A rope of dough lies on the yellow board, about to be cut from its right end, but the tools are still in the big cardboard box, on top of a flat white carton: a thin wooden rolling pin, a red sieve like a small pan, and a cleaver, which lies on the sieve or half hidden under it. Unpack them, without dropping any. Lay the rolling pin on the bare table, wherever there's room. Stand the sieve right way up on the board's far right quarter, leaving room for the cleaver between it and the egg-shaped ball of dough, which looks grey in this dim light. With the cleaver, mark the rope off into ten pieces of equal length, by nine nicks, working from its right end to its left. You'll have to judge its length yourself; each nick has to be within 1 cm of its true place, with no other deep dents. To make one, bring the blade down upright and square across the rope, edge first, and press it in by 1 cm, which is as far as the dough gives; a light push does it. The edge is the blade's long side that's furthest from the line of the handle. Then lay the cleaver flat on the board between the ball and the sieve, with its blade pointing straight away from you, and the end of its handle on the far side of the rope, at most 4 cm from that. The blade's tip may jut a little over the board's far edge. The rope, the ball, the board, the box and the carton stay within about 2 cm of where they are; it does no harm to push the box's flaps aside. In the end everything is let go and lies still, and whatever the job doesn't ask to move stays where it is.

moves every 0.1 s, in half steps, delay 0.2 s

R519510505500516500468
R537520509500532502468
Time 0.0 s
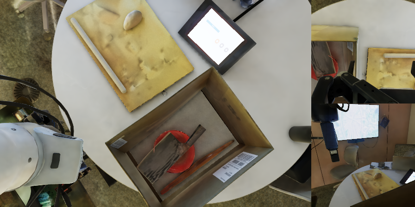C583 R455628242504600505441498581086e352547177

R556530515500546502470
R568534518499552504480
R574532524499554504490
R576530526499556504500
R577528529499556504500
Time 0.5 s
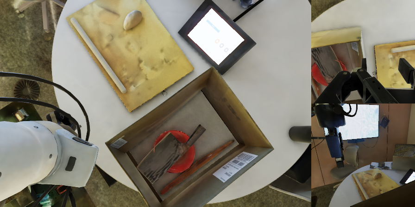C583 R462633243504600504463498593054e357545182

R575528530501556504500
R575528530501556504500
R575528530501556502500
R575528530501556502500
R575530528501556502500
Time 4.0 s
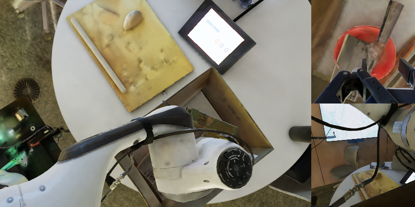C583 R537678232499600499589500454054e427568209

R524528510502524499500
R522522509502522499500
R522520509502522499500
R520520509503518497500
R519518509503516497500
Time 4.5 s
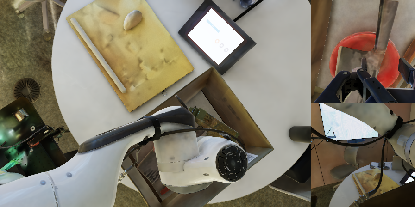C583 R539686232498600499581501441054e431573211

R517518508502516499500
R517516508502516499500
R519514509502514499500
R517510508503512497500
R517506508503508497500
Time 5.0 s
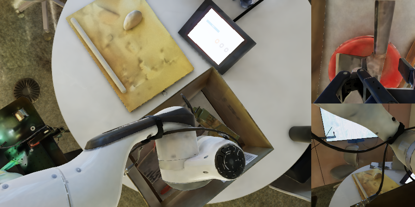C583 R540690232498600499576501435054e433575212

R515500508502506499500
R512498509
R512496509
R510496509
R507496506
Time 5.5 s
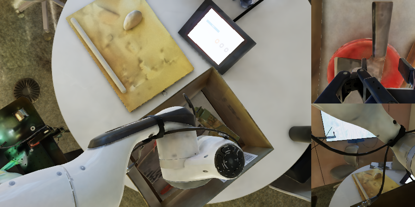C583 R541691233499600500574501433054e434576213

R503498503
hold
hold
hold
hold
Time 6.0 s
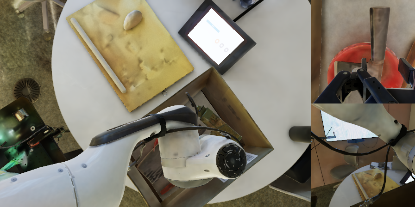C583 R542691234500600501573500432054e434576213

hold
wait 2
R498518500
R498532501
R500542502
R501536502
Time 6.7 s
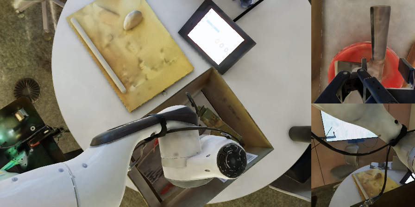C583 R542692233499600500573501432054e434577214

R505534503
R507528504
R509524504
R509522504
R509522504
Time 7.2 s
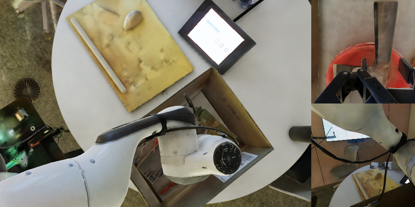C583 R541698233497600500573502432054e436580214

R509522504
R509522504
R509516504
R507512504
R507510504
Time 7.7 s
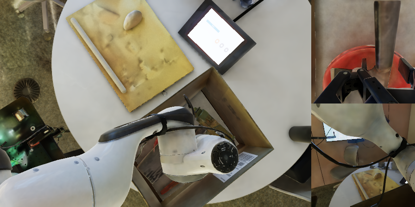C583 R541701233497600500573502431054e437581215

R505510503
R505510503
R505510503
R503510503
R500506502
hold
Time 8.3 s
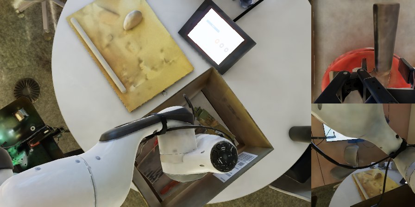C583 R542702234499600500573501431054e437582215

R500496502
R498494500
R498494500
R498494500
R496494499
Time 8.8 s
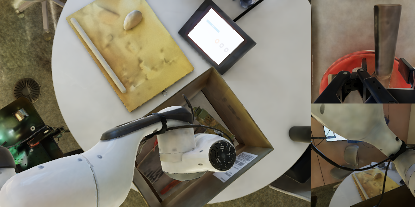C583 R542703234499600500573500432054e437582215

R496494499
R496494499
R496494499
R496496499
R494500499
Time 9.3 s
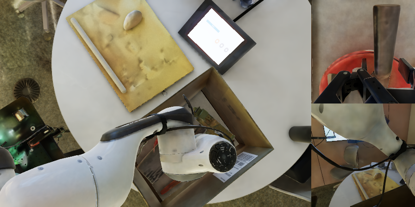C583 R542702234500600501573501432054e437582215

R494500499
R496502499
hold
hold
R500500500498500500460
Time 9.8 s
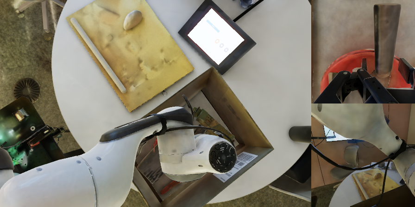C583 R542702234499600501573501432054e437582215

R500500500498500500460
R500500500498500500460
R500500500498500500460
R498500500498500500470
R499500498498500500472
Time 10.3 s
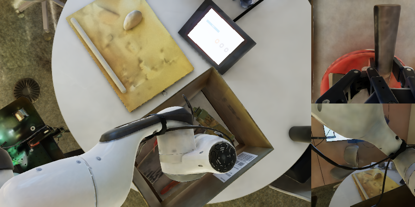C583 R542702234500600501573501432029e437581215

R499500498498500500472
R499500498498500500472
hold
hold
hold
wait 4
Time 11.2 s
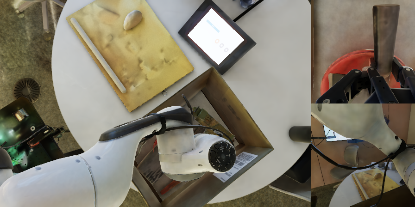C583 R542702234500600500574501432029e436581215

hold
R508466502
R513430507
R518392511
R521358515
R522338518
R522330518
R522330518
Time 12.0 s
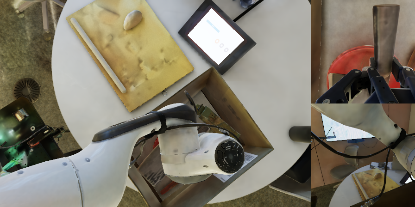C583 R543687235500600500574500433029e434577214

R522332518
R520382513
R517428508
R516470504
R514490503
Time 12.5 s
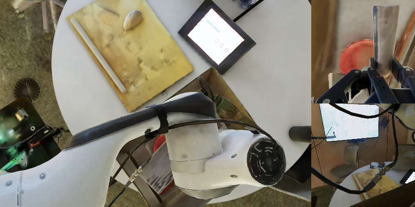C583 R544661238500600501574501433029e429571213

R514494503
R516492504
R516490504
R516490504
R514492503
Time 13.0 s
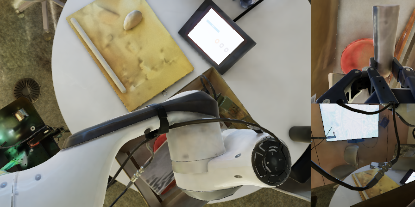C583 R544661238499600500574501432029e429571213

R508494502
R504498501
hold
hold
hold
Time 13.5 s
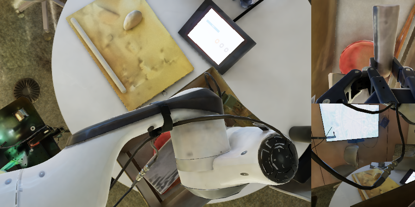C583 R546660238500600500573500432029e430572214

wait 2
R482498524502486500490
R464498549502472500490
R460498554502468500490
R447496567502460500490
R438494571502456500490
R443492558502460499490
R438492559502458499490
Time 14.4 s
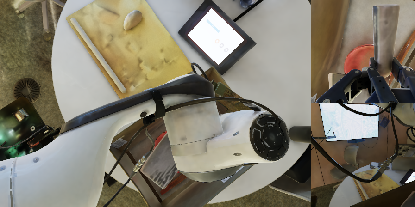C583 R542661248499600499584500445029e428571216

R438492563502454499490
R444494554502458499490
R440494560505456497490
R439494564505454497490
R446494553505460497490
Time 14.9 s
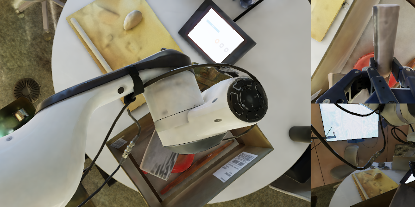C583 R533660261498600498594501466029e424569218

R441494558503458497490
R439494564503454497490
R446494555502458499490
R442494560502456499490
R439494564502454499490
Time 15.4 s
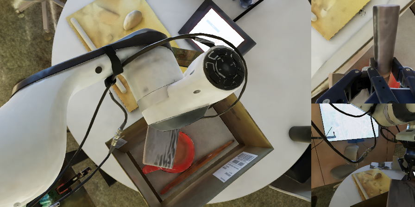C583 R525660273499600499599501490029e421567220

R446496553502458499490
R443494558502456499490
R440494562505454497490
R446494553505460497490
R443494558503456497490
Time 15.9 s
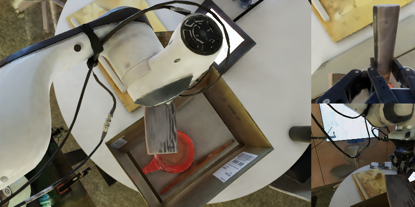C583 R517659285498600498599502514029e418566223

R442494562502454499490
R448494553502458499490
R447494559502456499490
R444492563502454499490
R452492554502458499490
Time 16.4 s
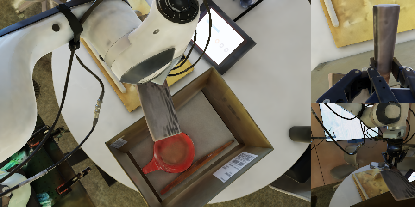C583 R508659297499600499593502537029e416566225

R450492562502456499490
R449492568502452499490
R457494558502458499490
R454498563502456499490
R451502568502454499490
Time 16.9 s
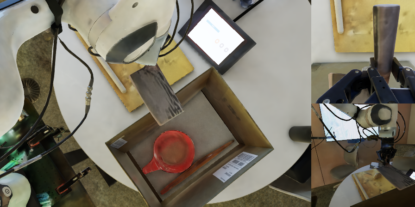C583 R499659308499600499581501558029e414566228

R459504560502460499490
R457510566502456499490
R454514571502452500490
R463514561502458500490
R459516566500456500490
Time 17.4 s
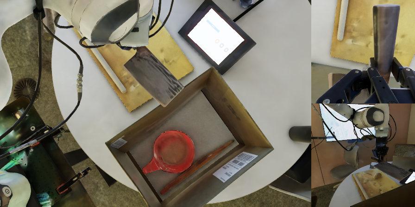C583 R490659319499600499565501576029e412567231

R455518569500452500490
R461514561500458500490
R455514565502456500490
R453516569502452500490
R461512559502460500490
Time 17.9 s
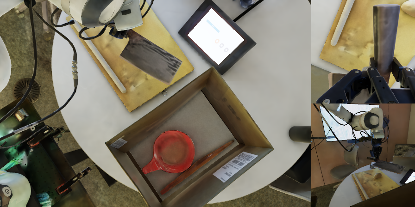C583 R482662330500600499545501589029e412570236

R456520563500454500490
R454528565500450500490
R456544563500442502490
R461558559500440502490
R476576541497440503490
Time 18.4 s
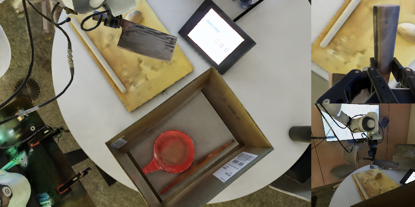C583 R473667340500600499520501598029e412575240

R487588530497440503490
R495568521500454502490
R500570518500456502490
R502572517501454502490
R500562516501458502490
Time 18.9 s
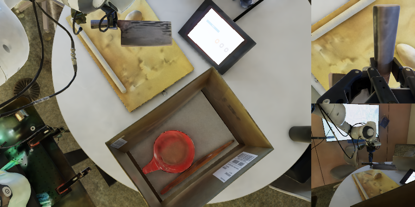C583 R470681343498600495490505599029e415583246

R500572516501456502490
R501580515501452502490
R500568516503458503490
R500574516503460503490
R500580516503460503490
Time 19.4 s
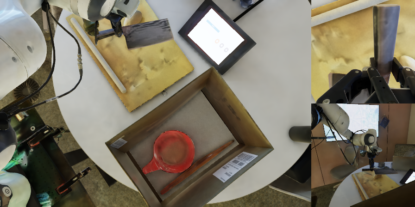C583 R470695342499600491466508594029e417590249

R500572516503464503490
R498580516503468503490
R498584518503472503490
R498584518503474503490
R497578520506480501490
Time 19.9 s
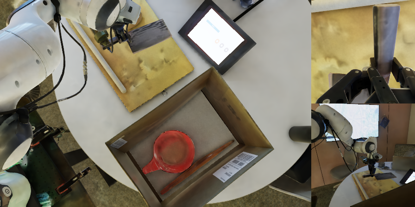C583 R471710341498599489450509586029e419598251

R497566522506484501490
R497552522506488499490
R497540522506490499490
R497530522506490499490
R497524522504492499490
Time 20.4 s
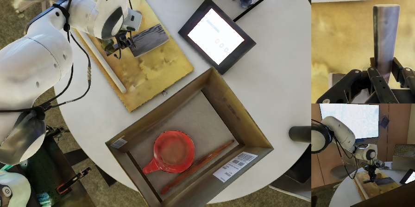C583 R471723341498599489446508583029e421606253

R497522520504492499490
R495522519504492499490
R496522518504492499490
R496522516504492499490
R498516516505492497490
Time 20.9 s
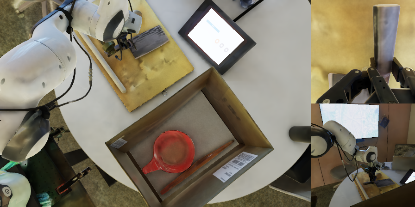C583 R471726342497599489445508583029e421610254

R498510516505490497490
R496506516504492499490
R496504516504492499490
R496504516504492499490
R495504513504492499490
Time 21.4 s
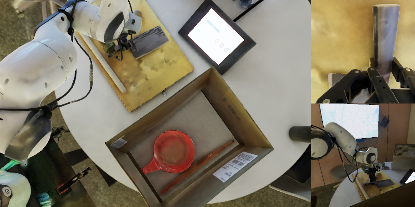C583 R471728342498599489445508583029e421611254

R495504511502494499490
R496502507
hold
hold
hold
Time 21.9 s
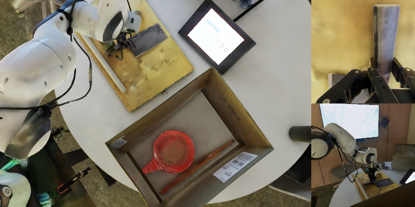C583 R470729344498600491442507581029e421612254

hold
hold
hold
hold
hold
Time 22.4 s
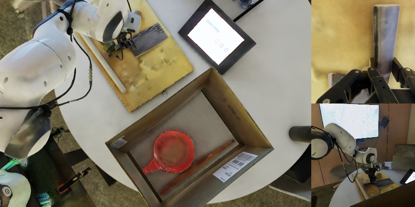C583 R471729344499600491442507581029e421612255

R498500500500500500536
R498500500500500500536
R498500500500500500536
R499502498500500502527
R495504495500500502518
R495504495500500502508
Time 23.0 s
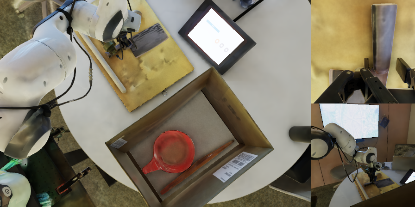C583 R471728345499600491442507581056e421612255

R495504495
R495504495
R495504495
R497504495
R497502497
hold
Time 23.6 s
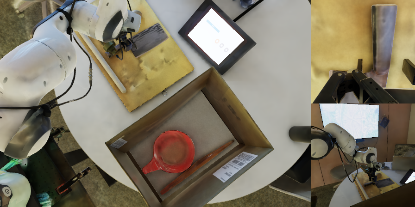C583 R471729344499600491442507581065e421612255

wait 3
R500460500
R500420500
R506386483499500504500
R507366461497500505500
R511362437496502509500
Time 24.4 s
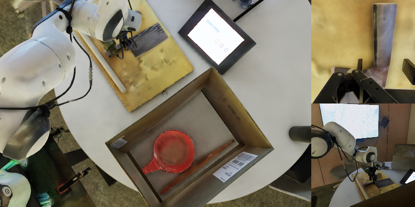C583 R472723345500600492442506581065e421608253

R515368421495502511500
R517376405495502513500
R519380394494502515500
R521384388494502515500
R523384388494502517500
